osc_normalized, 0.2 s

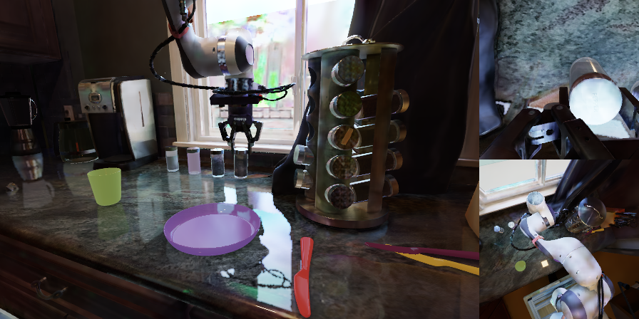R 673 -69 95, -1 -1 -100, -16 99 -1, 45. Camera -36 -393 252, 88 41 -23, 42 -91 -3

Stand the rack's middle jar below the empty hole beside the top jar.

[-0.005, 0.001, 0.001, 0.000, 0.000, 0.000, 0.89]
